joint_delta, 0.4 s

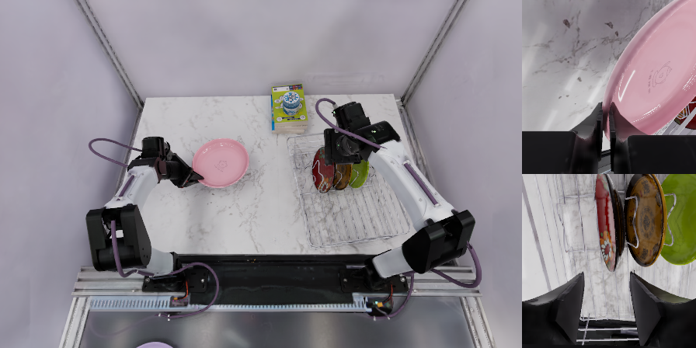R joints 20 85 84 -60 6 17, 312 -190 207, 50 8 -86, 6 -100 -6, 45. L joints 7 83 53 -32 24 -42, 318 250 97, 46 -36 -81, 53 -62 58, 6. Camera -159 11 955, 49 3 -87, 0 -100 -3

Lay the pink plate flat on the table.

R475519521483519441499 L502508480513479508494
